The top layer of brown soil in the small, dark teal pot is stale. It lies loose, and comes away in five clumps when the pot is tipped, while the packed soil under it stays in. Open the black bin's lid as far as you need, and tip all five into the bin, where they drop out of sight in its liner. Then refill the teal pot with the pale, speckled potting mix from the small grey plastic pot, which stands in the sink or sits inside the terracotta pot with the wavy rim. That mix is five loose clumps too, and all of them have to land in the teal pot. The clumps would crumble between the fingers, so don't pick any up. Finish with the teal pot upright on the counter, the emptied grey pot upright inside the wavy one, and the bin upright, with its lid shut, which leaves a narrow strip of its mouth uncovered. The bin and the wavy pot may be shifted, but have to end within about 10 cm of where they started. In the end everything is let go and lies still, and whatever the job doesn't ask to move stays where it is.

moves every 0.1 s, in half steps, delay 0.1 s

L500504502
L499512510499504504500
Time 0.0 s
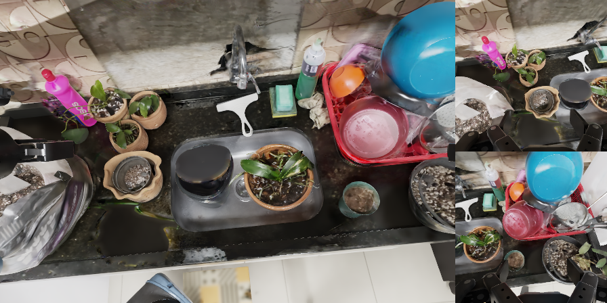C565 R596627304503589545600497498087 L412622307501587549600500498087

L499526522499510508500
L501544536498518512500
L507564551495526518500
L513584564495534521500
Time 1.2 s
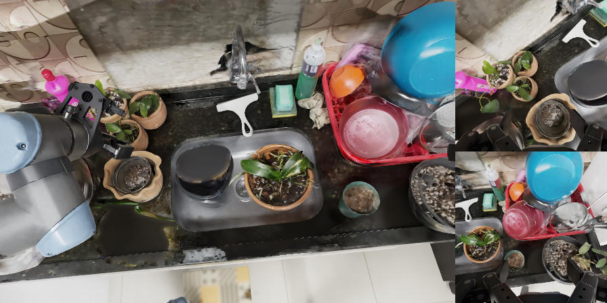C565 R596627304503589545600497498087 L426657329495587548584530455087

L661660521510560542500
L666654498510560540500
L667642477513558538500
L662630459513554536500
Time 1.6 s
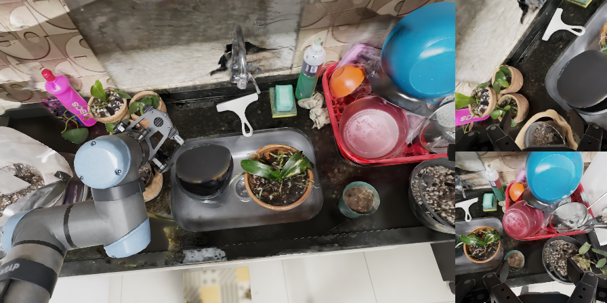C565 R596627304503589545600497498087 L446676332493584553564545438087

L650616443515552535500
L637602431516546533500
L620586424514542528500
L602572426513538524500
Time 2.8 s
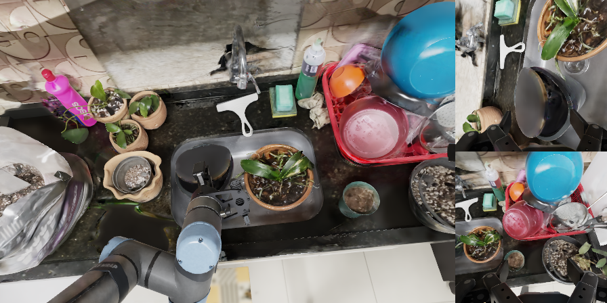C565 R596627304503589545600497498087 L475698315495575566526564428087

hold
hold
hold
hold
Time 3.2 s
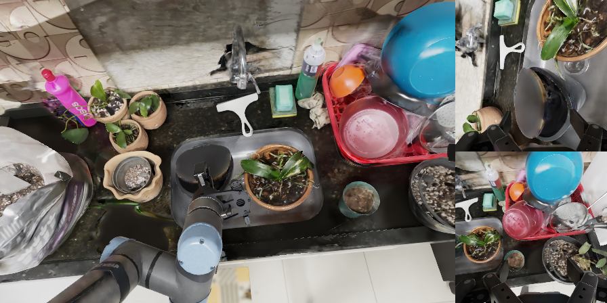C565 R596628304503589545600497498087 L475698315495575566526565428087

hold
L500508502512500504460
L499518504523500507460
L499528506533498513460
L499534506540498514490
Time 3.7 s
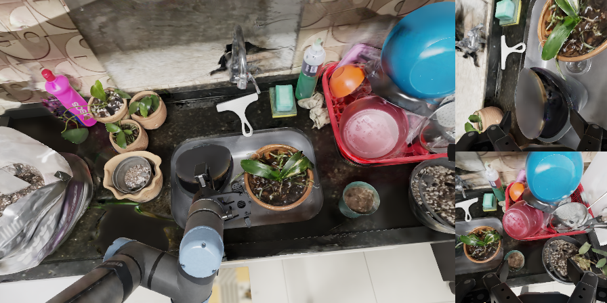C565 R596628304503589545600497498087 L475699316493571570524569432076

L499536506544498516460
L499538506546498517473
L497534510542498516487
L494532513538498514486
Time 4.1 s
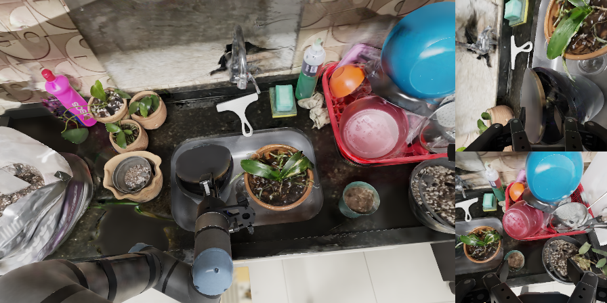C565 R596628304503589545600497498087 L475704317488557581520582446040

L491526519531498510494
L488522527525500508500
L488516529517500507500
L487512533512500504500
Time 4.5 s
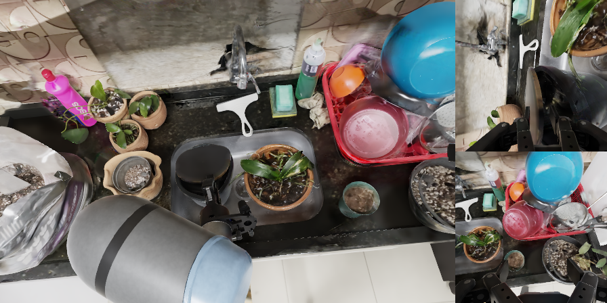C565 R596628304503589545600497498087 L474707319486546588516589457034

L485508534508498503500
L485506534
L487498533504500501466
L488490531502500500466
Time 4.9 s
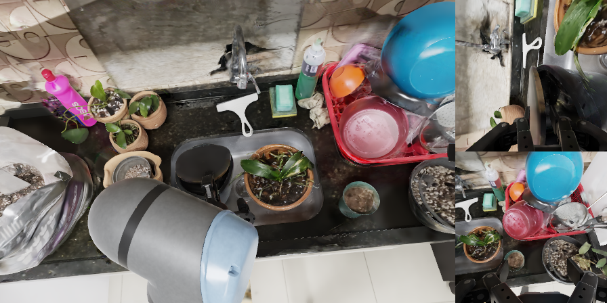C565 R596628304503589545600497498087 L473708323485543589515590459034

L488480527498500500466
L490472525494500497490
L491464523485500494478
L491462523475500490483
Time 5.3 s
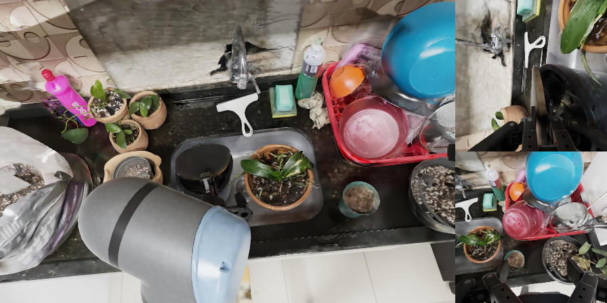C565 R596628304503589545600497498087 L472706326486544589515590458016

L491462521467500487484
L489462521464500487484
L489462521462498484490
L489464521460498484490
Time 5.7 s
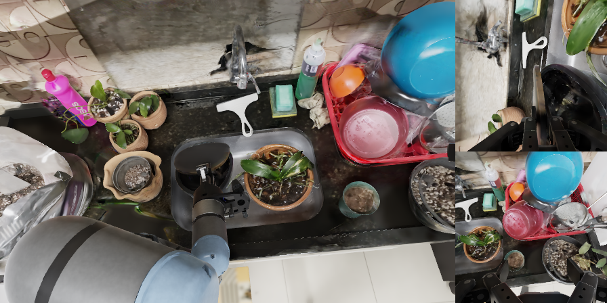C565 R596628304503589545600497498087 L471702329488556582519582446015

L487464522460498484490
L486466524460498484490
L486468526458500484490
L486468526458500484490
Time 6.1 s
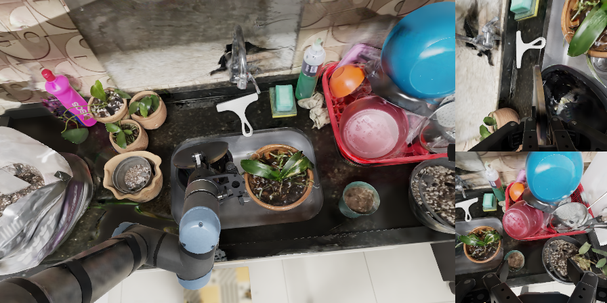C565 R596628304503589545600497498087 L470698332492570571525571434015

L486470528458500484490
L486472528458500484490
L486474528458498484490
L486476528458498484490
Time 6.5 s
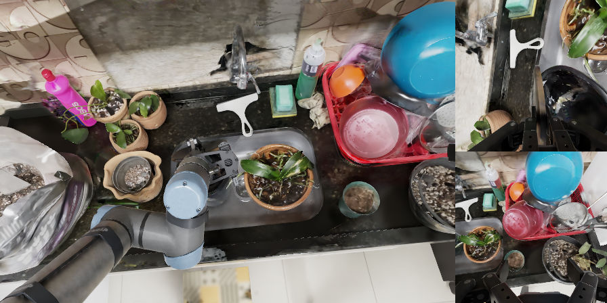C565 R596628304503589545600497498087 L468694336497581558529556423015

L484478530458498484490
L484480530458500484490
L483482532458500484490
L483484532458500484490
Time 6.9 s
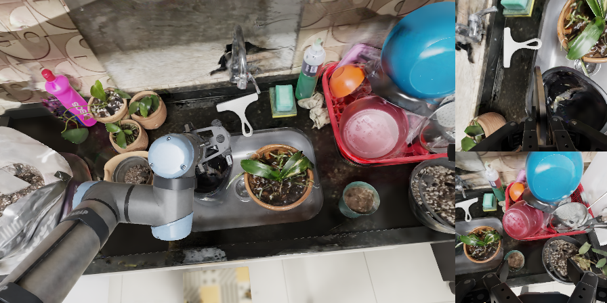C565 R596628304503589545600497498087 L467691340502590543532540414015

L483486534458500484490
L483488534456498484490
L483490534456498484490
L483492534456498484490
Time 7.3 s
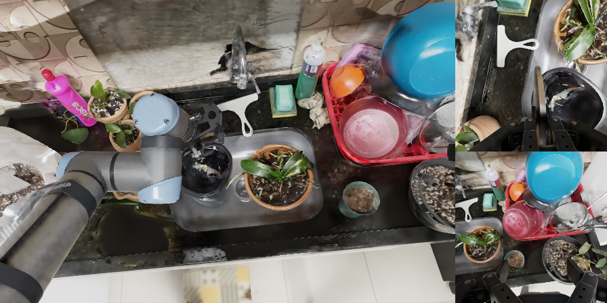C565 R596628304503589545600497498087 L465689344509596527534523409015

L483494534456500484490
L481496536456500484490
L481500536456500484490
L481502536456500484490
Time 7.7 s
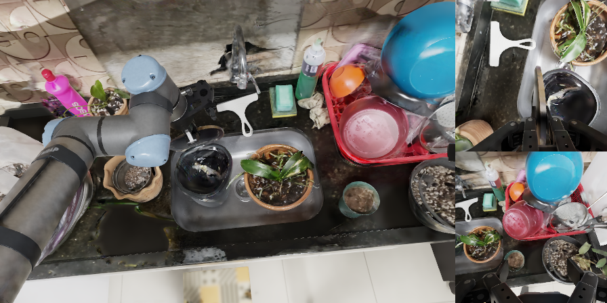C565 R596628304503589545600497498087 L464688349515598510535504406015

L481504536456500484490
L483506536456498484490
L486508526467498487515
L490508517477498493515
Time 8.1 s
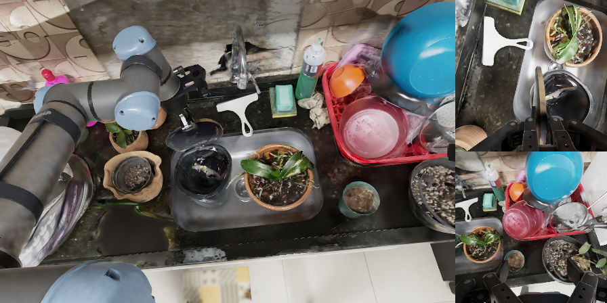C565 R596628304503589545600497498087 L462688353522597493534485407015

L491504507486500496515
L492500503492500499515
L492488503496500499511
L489474506
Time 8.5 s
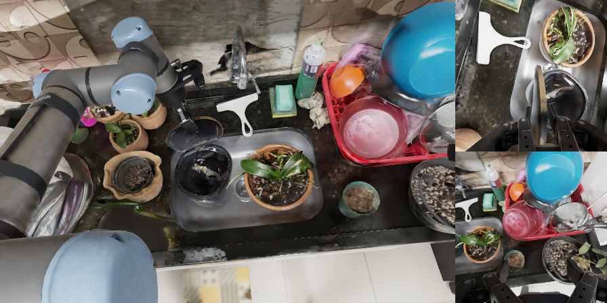C565 R596628304503589545600497498087 L461689354523596487534479408030

L489466506
L487460506
L487456506
L485454506
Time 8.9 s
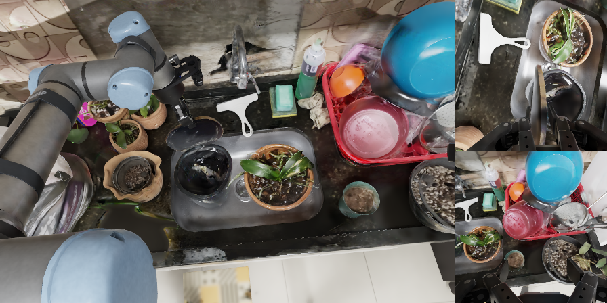C565 R596628304503589545600497498087 L460686355523596486534479408029

L486458500508494503500
L486462496513488508500
L488468486524480516500
L487476480530474518500
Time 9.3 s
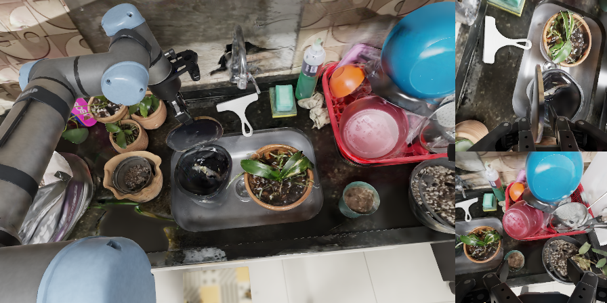C565 R596628304503589545600497498087 L459681355522597490537483409029

L491482480528478518500
L493484479528476518500
L495486477528478518500
L495488479528478516500
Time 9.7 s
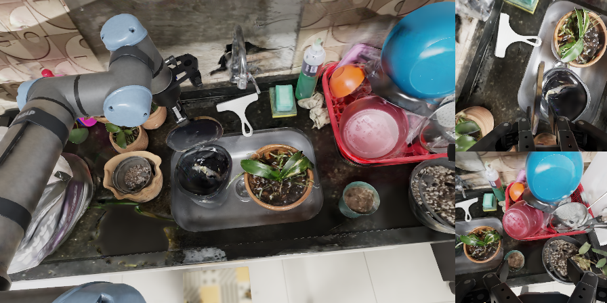C565 R596628304503589545600497498087 L458679352514599504547497412029

L495488479528478516500
L495490479526478516500
L495490479524480516500
L497490481522482513500
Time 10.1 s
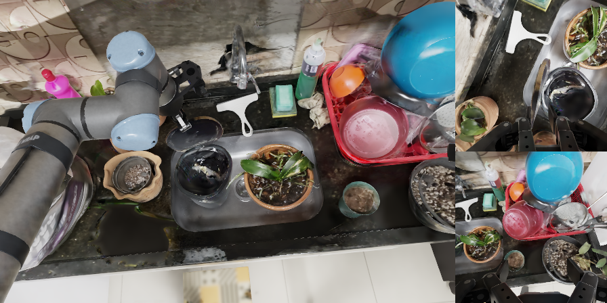C565 R596628304503589545600497498087 L457678350506599516554510417029

L496490483520484513500
L496492485519484511500
L496492485519486511500
L496492487517488510500
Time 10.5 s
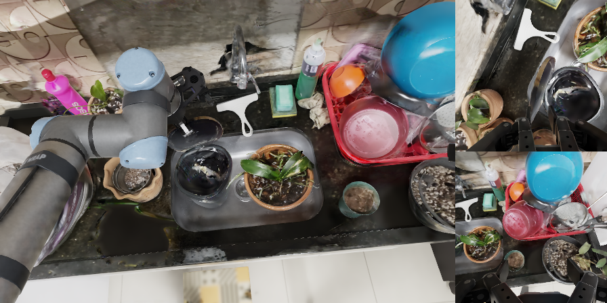C565 R596628304503589545600497498087 L457678348500597524559519422029

L498492488515488510500
L497494490513490508500
L497494492511490508500
L497494492511492506500
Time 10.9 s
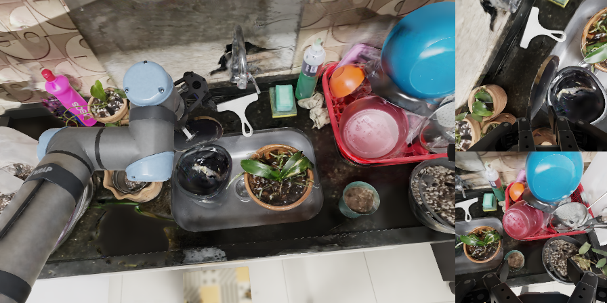C565 R596628304503589545600497498087 L457677346495595529562526426029

L499494492509492505500
L499494492509492505500
L499494492509492505500
L497494492509492505500
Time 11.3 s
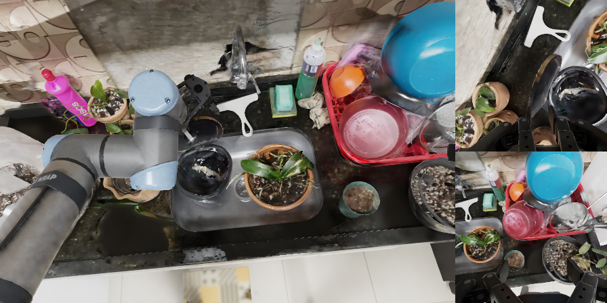C565 R596628304503589545600497498087 L456677345491594533563531429029

L497494493509494505500
L497494493509494505500
L497494493509494505500
L499494492509492505500
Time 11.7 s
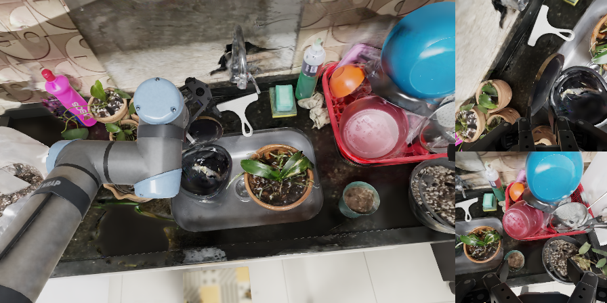C565 R596628304503589545600497498087 L456677345488593536565535432029

L499494492509492505500
L499496494507494505500
L499496496506496503500
hold
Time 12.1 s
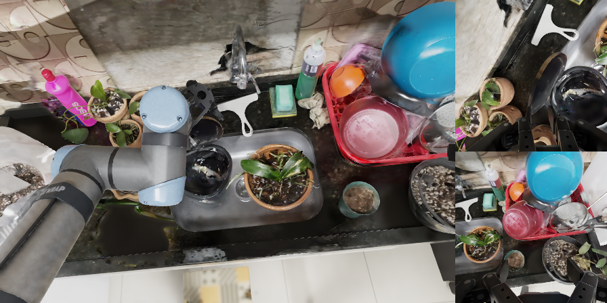C565 R596628304503589545600497498087 L456676344485591539566538435029

hold
hold
hold
hold
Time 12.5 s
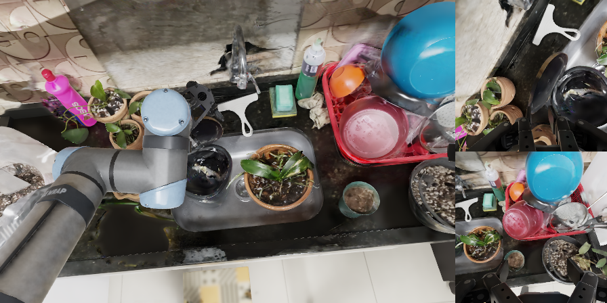C565 R596628304503589545600497498087 L456676344485591539566539436029

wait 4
L518504505500502498500
L563510511505504495500
L637520518510508487500
L726530516517514478500
L700528513515512480500
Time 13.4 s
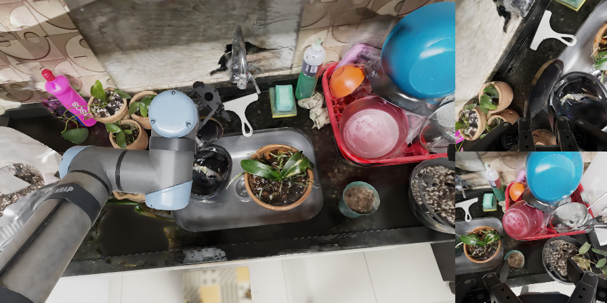C565 R596628304503589545600497498087 L466677345488590542566539435029

L768538494518518472500
L706530489513514480500
L777540459514518470500
L716532462511514477500
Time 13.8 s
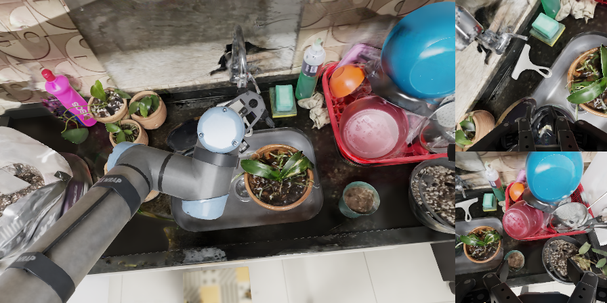C565 R596628304503589545600497498087 L494681345500587549565537434029

L786544422511518467500
L722536433508514475500
L783548385507520465500
L718538404506516473500
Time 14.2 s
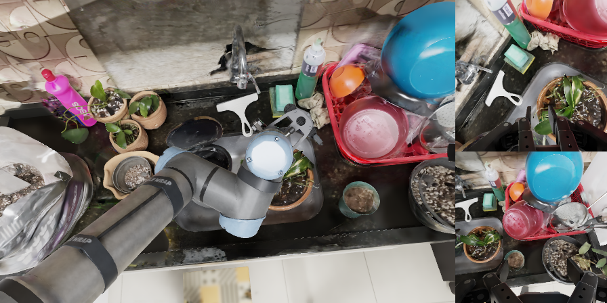C565 R596628304503589545600497498087 L524686337514584552565532431029

L765550354503520464500
L701538381502516472500
L731548339499520467500
L672536373497516475500
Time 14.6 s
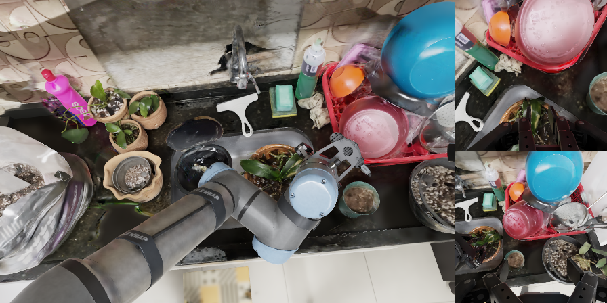C565 R596628304503589545600497498087 L553691322529581552563525427029

L686542341496518473500
L675542335496516473500
L649536352495514477500
L605528388496510483500
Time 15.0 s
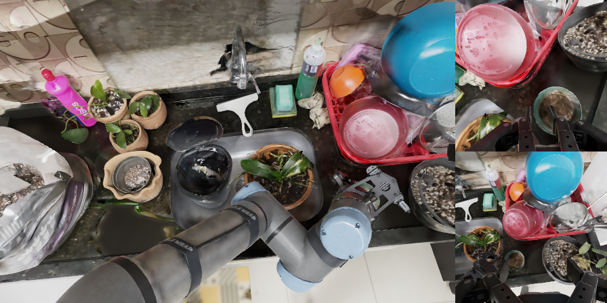C565 R596628304503589545600497498087 L574696304541578548560517422029

L565518430497506490500
L534510462499504494500
L517506482
L509504491
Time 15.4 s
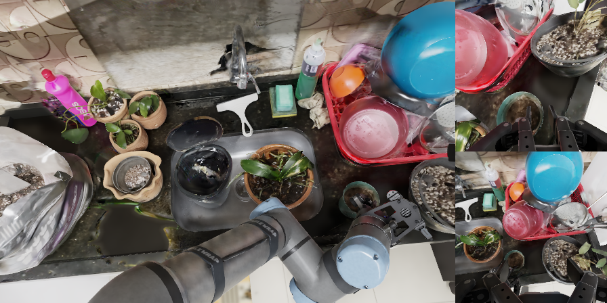C565 R596628304503589545600497498087 L582697295546576546559513420029

L505504497
L502502498
hold
hold
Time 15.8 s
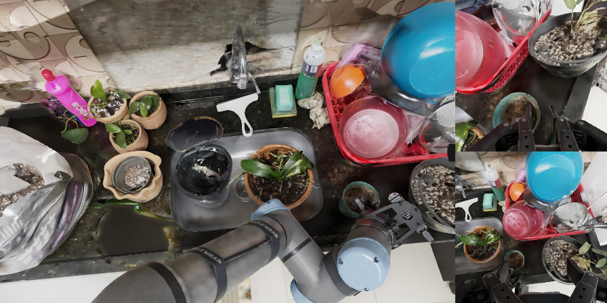C565 R596628304503589545600497498087 L583698295546576546558513420029

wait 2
L501508506
L505518511
L506526515
L507532519
L505536519
L505538519
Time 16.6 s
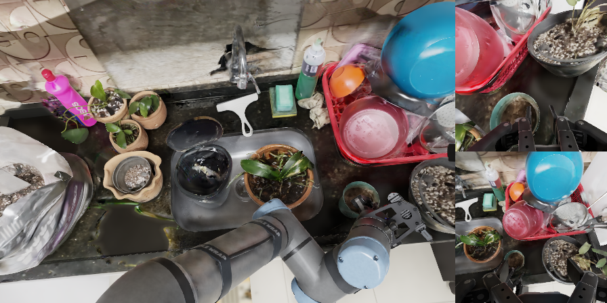C565 R596628304503589545600497498087 L584701296546576546558513420029

L504540515
L502540512
L501538510
L499534508
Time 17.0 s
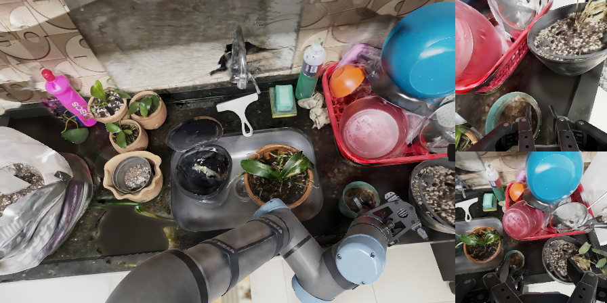C565 R596628304503589545600497498087 L584706297546576546558513420029

L499530506
L497528506
L497522504500500500470
L498516502500500500470
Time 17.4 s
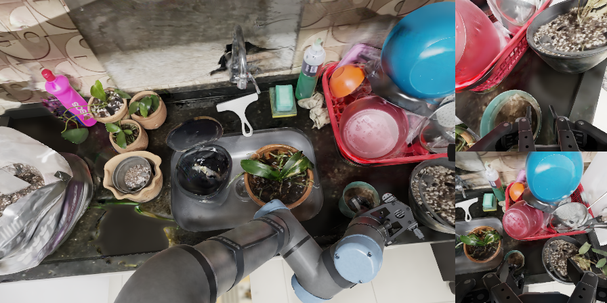C565 R596628304503589545600497498087 L584709298546576546558513420029

L498510502500500500470
L497506504
L495502503500498500482
L495500503500498500493
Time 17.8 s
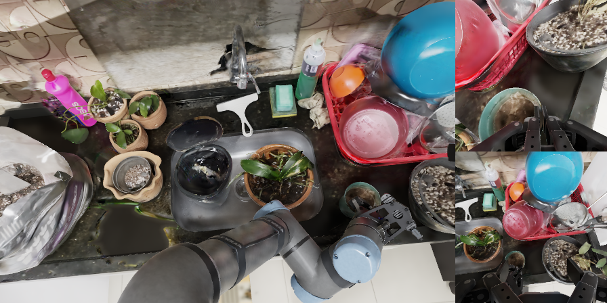C565 R596628304503589545600497498087 L585710298547576546558513420007

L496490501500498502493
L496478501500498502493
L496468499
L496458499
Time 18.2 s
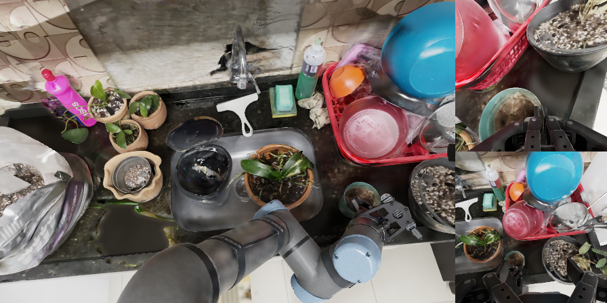C565 R596628304503589545600497498087 L584710298546576546559513420007

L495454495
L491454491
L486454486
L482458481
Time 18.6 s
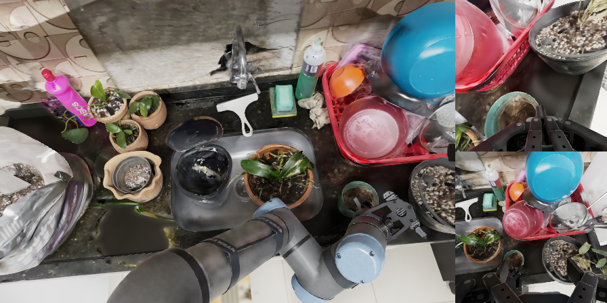C565 R596628304503589545600497498087 L583704297545576546559513420000

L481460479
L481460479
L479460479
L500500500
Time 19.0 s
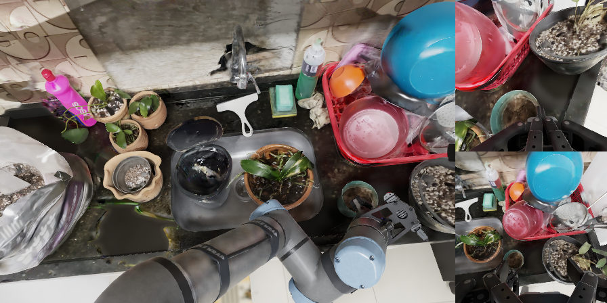C565 R596628304503589545600497498087 L581700295545576546559513420000

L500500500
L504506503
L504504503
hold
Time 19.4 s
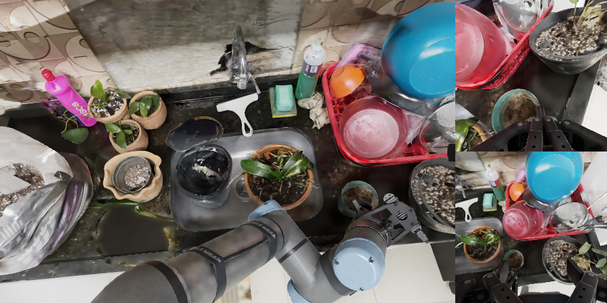C565 R596628304503589545600497498087 L581700295545576546559513420000

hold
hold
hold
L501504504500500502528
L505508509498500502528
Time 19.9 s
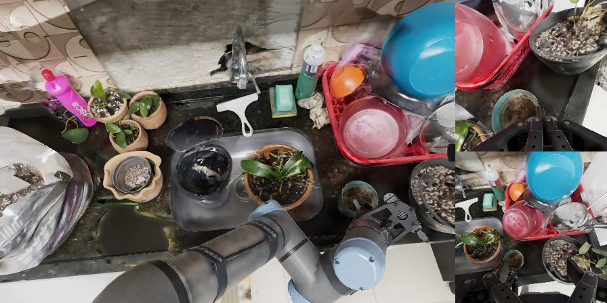C565 R596628304503589545600497498087 L581700295545576546559513420000

L506512511497500504528
L506516513495500503528
L508518515495500503516
L506520517495500505500
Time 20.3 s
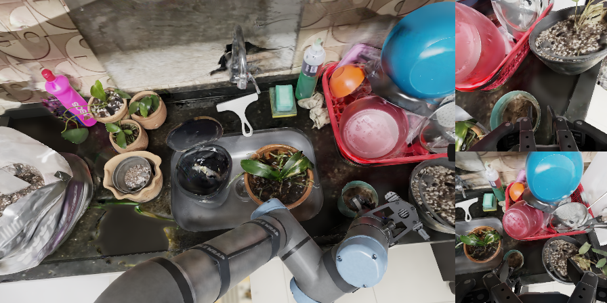C565 R596628304503589545600497498087 L582701296545577545559513420028

L506526517
L504528515
L502534512
L503536510
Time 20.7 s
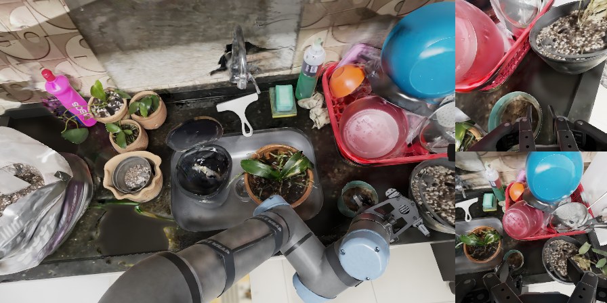C565 R596628304503589545600497498087 L583704298543579544558513420028

L501534508
L501532506
L499530504
L499528504
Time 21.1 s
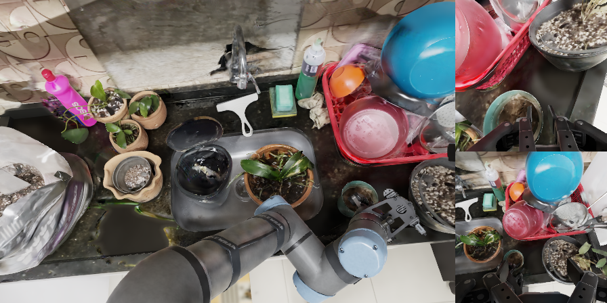C565 R596628304503589545600497498087 L583708299543579544558513420028

L498522502500500500472
L498516500500500500472
L498510502500500500472
L496506501
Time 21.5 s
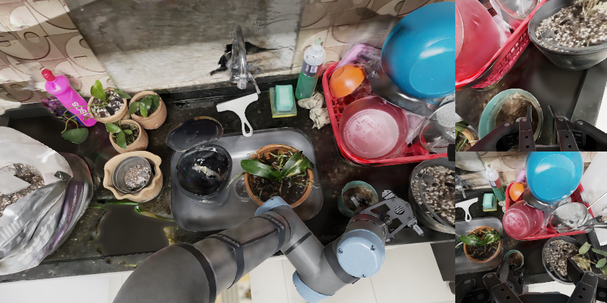C565 R596628304503589545600497498087 L584710299543578544558513420016

L496502501500500500484
L496502501500500500493
L496490501500498502493
L496478501498498502493
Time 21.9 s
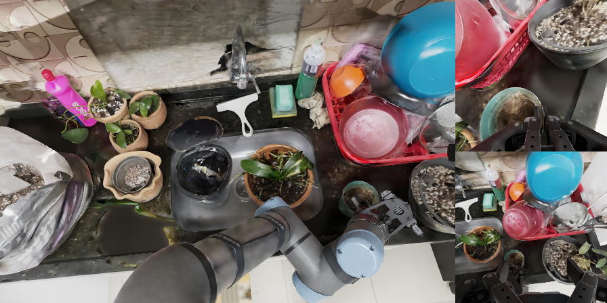C565 R596628304503589545600497498087 L584711299544578545558513420007

L496468499
L496458497
L493454495
L489454490
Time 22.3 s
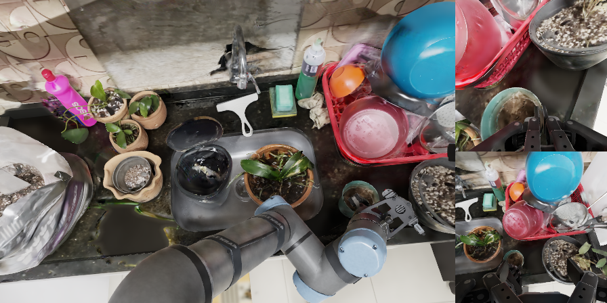C565 R596628304503589545600497498087 L583708298542579544559513420007

L486454486
L482458483
L480458481
L481458479
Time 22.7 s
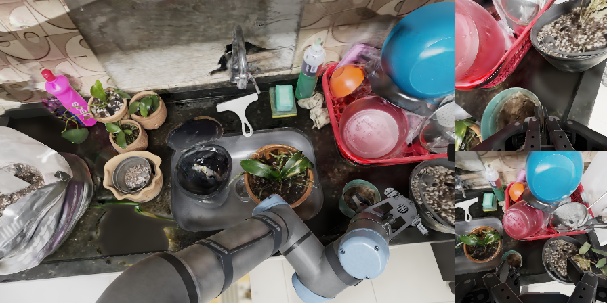C565 R596628304503589545600497498087 L581703297542579544559513420007

L481458477
L481458477
L479460477
L479460477
